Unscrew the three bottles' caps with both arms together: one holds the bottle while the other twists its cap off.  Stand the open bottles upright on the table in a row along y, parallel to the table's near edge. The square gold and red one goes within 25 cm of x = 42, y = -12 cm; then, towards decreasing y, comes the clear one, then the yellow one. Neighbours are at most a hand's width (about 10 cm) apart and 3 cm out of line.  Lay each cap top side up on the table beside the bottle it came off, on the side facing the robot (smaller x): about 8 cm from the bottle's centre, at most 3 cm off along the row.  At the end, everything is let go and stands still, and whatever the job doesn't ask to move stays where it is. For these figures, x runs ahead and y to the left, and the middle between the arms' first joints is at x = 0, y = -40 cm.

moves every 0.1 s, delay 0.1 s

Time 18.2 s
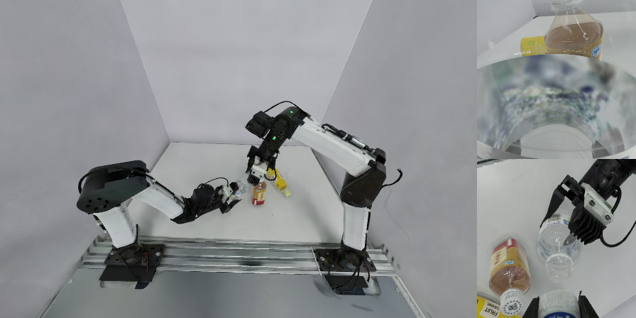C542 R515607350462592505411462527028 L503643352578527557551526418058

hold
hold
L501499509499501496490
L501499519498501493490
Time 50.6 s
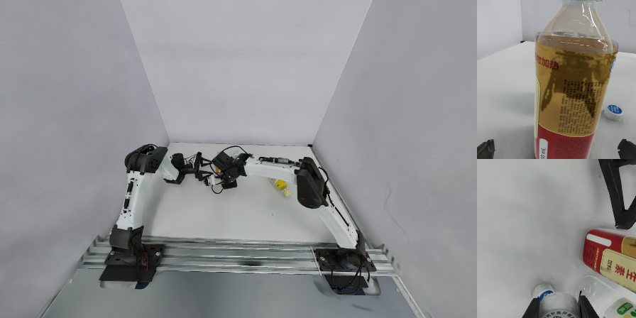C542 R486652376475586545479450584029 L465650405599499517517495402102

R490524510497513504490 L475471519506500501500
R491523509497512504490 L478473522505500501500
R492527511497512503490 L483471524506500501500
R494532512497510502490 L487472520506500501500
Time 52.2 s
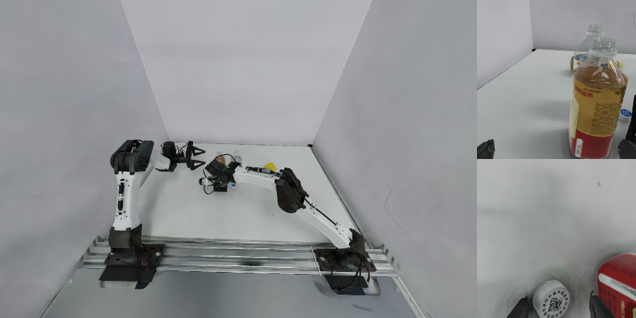C542 R476667384475584548500451587047 L454639414598500518518502402102

R508512501497501497500 L500503500
R509507497497500497500 L500503500
R511502493498500496500 L500503500
R515490486498501496540 L500503500
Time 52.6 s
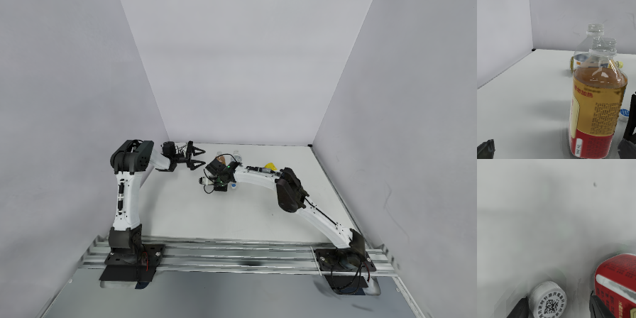C542 R476667384474584548501451587047 L454639414598500518518501402102

R520478479497501496540 L500503500
R528471471495505498540 L500503500
R530469465493509501516 L500503500
R523466471495509504511 L500503500
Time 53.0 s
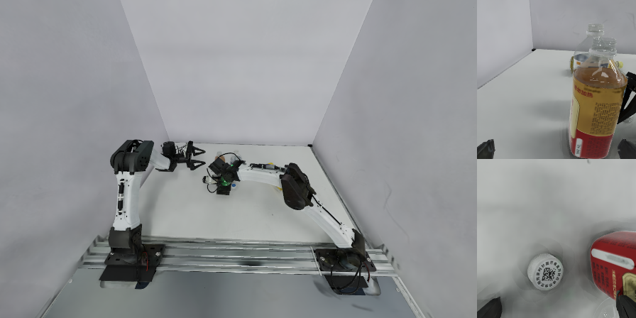C542 R483664382478585548504452588095 L454639414598500518518501402102

R521461477496512508500 L500503500
R521456481498514512500 L500503500
R521454483499514513500 L500502500
R523451489500515515500 L500502500
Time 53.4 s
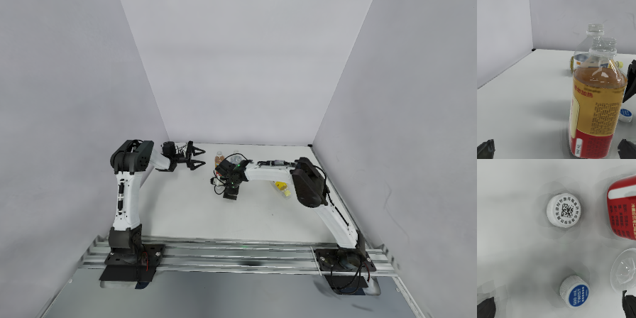C542 R495662375486589543515459590101 L454639414598500518518501402102

R522451495501516517500 L500502500
R527458497501516516500 L500502500
R532464501500517515500 L500502500
R533467503501517515500 L500502500
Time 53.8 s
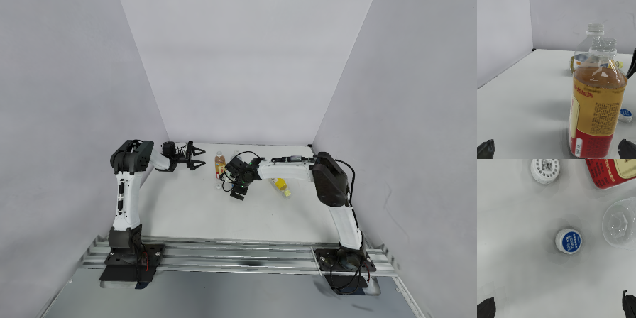C542 R507656371485589543532463587101 L454639414598500518518501402102

R533468504501517515500 L500502500
R520470504502512513500 L500502500
R519471505502511513500 L500502500
R521474505502512513500 L500502500
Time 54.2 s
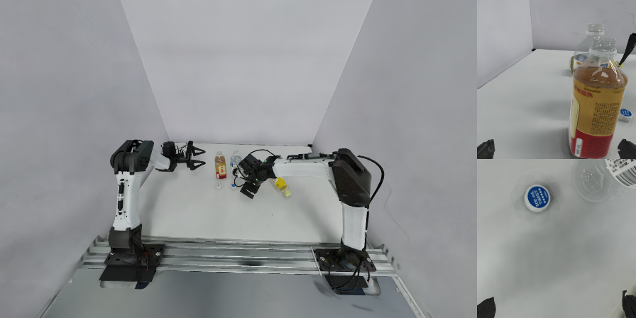C542 R520653372487589543549468581101 L454639414598500518518501402102

R532478504500513513500 L500502500
R524476505501511511500
R522474507502511512500 L500502500
R522476506502511512500
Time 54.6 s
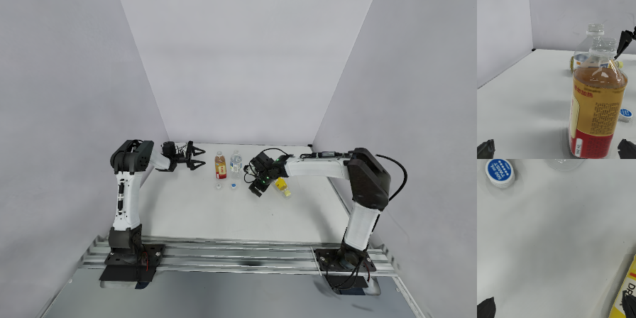C542 R532651373487590543561473574101 L454639414598500518518501402102

R531481504501513512500
R523481506501510510500
R521479508502511511500
R521480507502511512500
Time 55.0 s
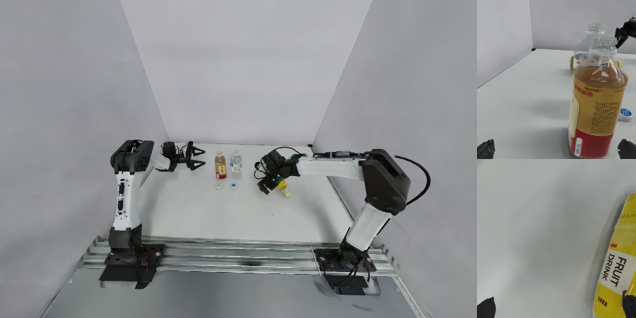C542 R543650374488590542572479566101 L454639414598500518518501402102

R529484505501513512500
R534483507501514512500
R527481509502513512500
R520482508502511511500
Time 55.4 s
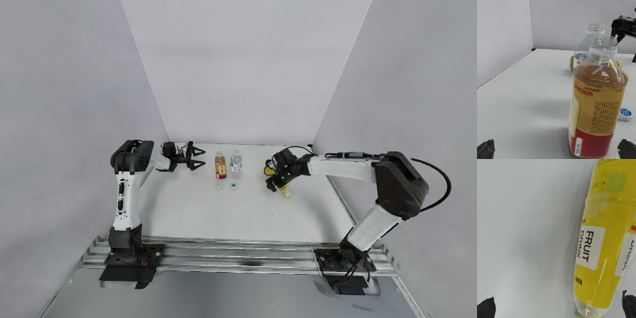C542 R555650375488590541583486554101 L454639414598500518518501402102

R514484507502508510500
R508485505503505508500
R505485504503504507500
R503485504504503506500
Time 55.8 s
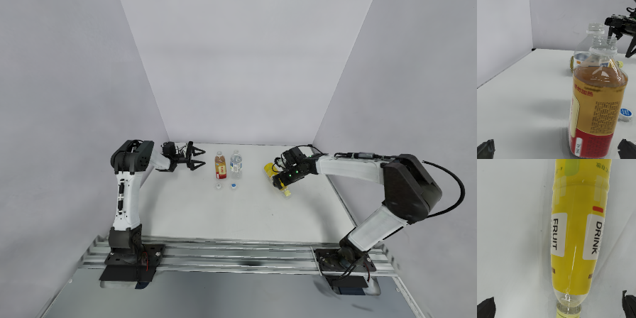C542 R562650376488590541589492545101 L454639414598500518518501402102

R502485505504503506500
R503485505504503506500
R502485506504503506500
R502484506504502505500
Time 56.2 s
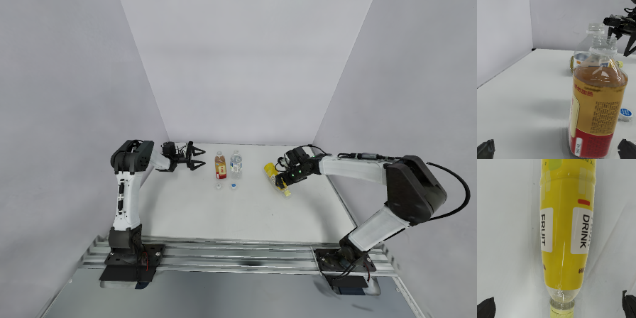C542 R565650376487590541591494541101 L454639414598500518518501402102

R501484506504502505500
R499485505504501504500
R496485503504500504500
R494486503504499503500
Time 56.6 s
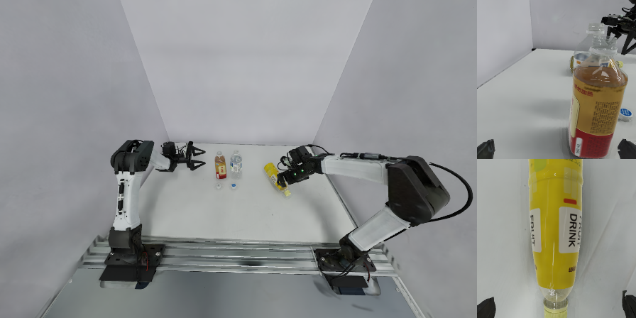C542 R568649377487590541593496538101 L454639414598500518518501402102

R494486502504499503500
R494486503504499503500
R494486503504499503500
R494487503504499503500
R495490503503499502500
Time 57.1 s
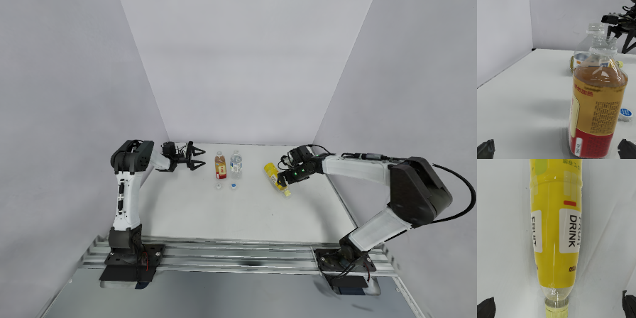C542 R567648377486590542593497537101 L454639414598500518518501402102

R496494503
R497497502
R497497503
R498497503
R499497503
R499498502
R499498502
R499498502
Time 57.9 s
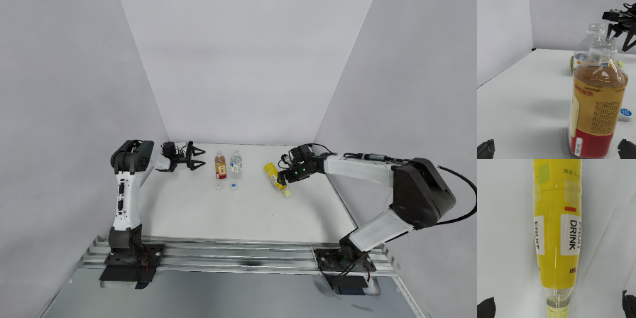C542 R567646377484589544593498537101 L454639414598500518518501402102

hold
hold
hold
R500503499
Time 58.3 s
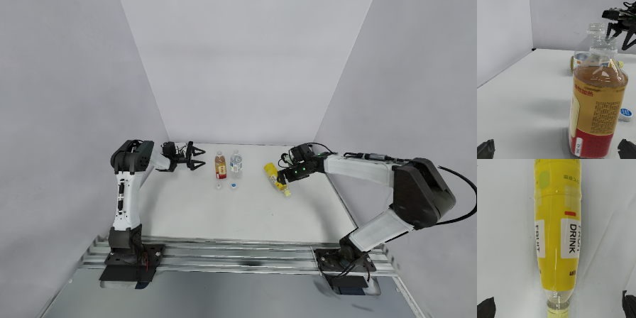C542 R567645378484588544593498537101 L454639414598500518518501402102

R500502499
R500502499
R500502499
R498506506 L500500500500500500460
R495509513 L500500500500500500460
R490516526 L500500500500500500465
R487520535500501500500 L500500500500500500490
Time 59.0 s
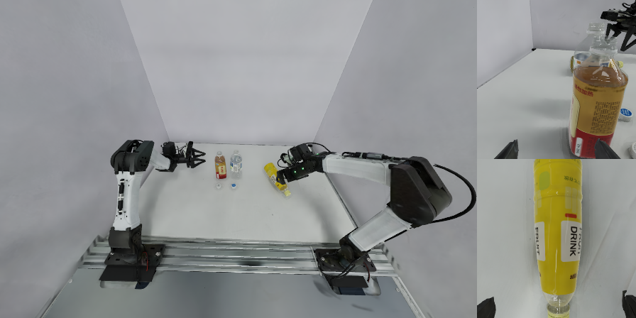C542 R566647380484589544593498537101 L454639414598500518518501402061

R488518533 L500500500500500500494
R490523527
R493526522502501501500
R495533517
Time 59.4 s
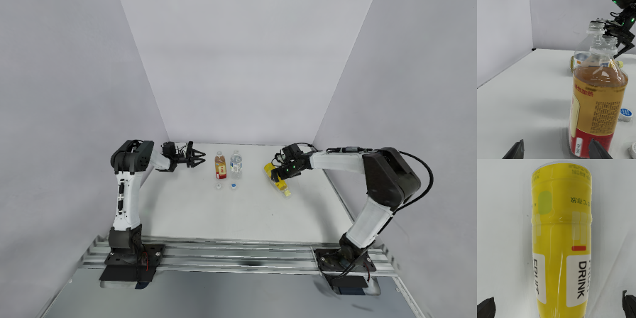C542 R562653387485589543593498537101 L454639414598500518518501402053

R497539513
R500534508
R503531503
R504522499500501500489
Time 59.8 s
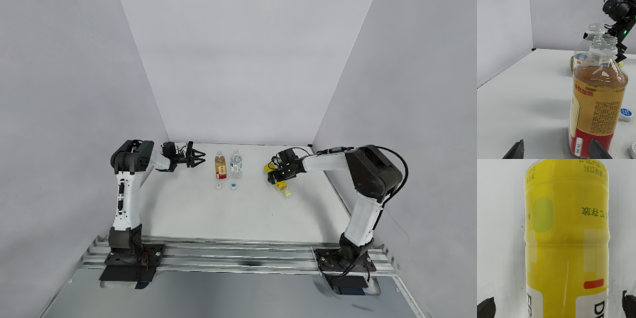C542 R559662392484588544593498537101 L454639414598500518518501402053

R504514499500501500489
R505511497499501499492
R506511496
R507512494498501499500
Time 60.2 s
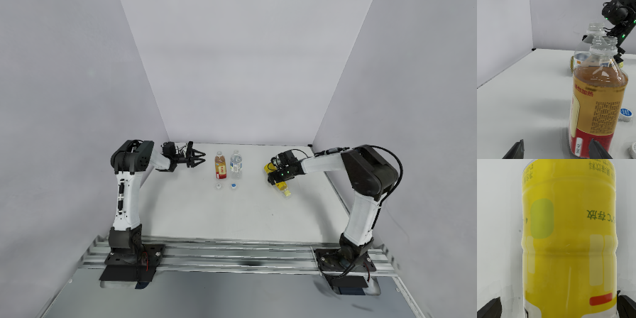C542 R559665393483587546593498537091 L454639414598500518518501402053

R507512494498501498500
R506511494498501498460
R505507497498501499460
R503503499499501500460
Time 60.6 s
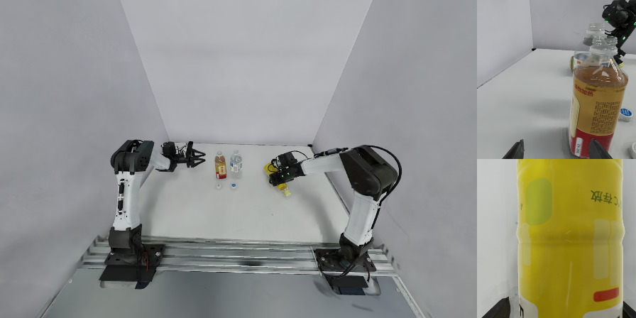C542 R560667392484588545593498537065 L454639414598500518518501402053

R503501499499501500460
R502501499499501500460
R501501498499500500460
R501501498499500500460
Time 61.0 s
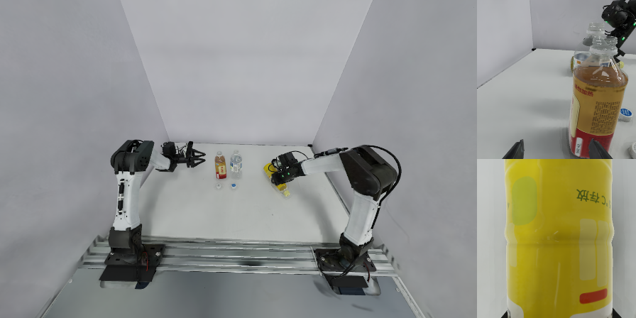C542 R560667392484588545593498537054 L454639414598500519519501402053

R501496498 L504495492503499501500
R501491498 L507489484506498503500
R501485498498501500490 L512481473510497506500
R500479498497502501490 L516465468516497509500
R500473498496502501490 L521453465521499510500
R500474499497502501490 L518462475518500508500
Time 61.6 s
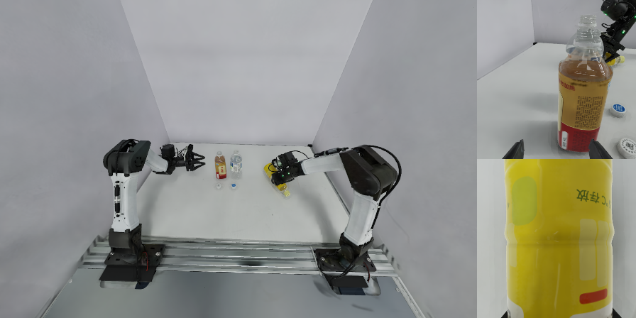C542 R560667392484589544593499536054 L455640408597504522522501403053

R498471501495504504490 L516472474516501509500
R495468503494506506490 L515481472513500511500
R493465505493508508490 L517480464513501513500
R491467504490510509490 L521469460517503514500
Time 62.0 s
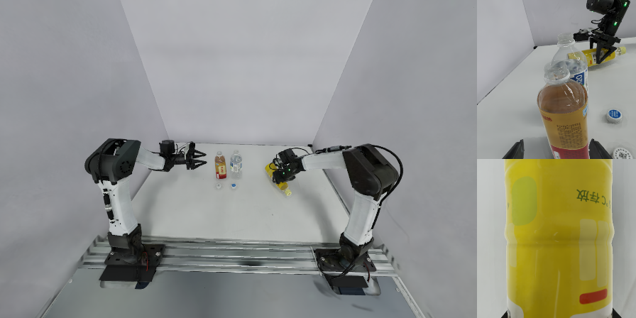C542 R561664391486592537595502531054 L460629399597510524521520404053

R490472500487511510490 L521466460519505514500
R491478497486511509490 L517475465516504514500
R489483495484512509490 L516481464514505515500
R488486492482513509490 L516483463514506516500
